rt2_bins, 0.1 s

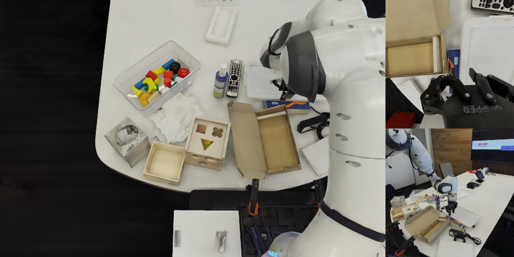R 604 -85 97, -6 1 -100, 100 -5 -6, 45. Camera -10 293 1008, 45 -2 -89, -1 -100 1

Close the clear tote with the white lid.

0 128 128 126 128 128 128 127
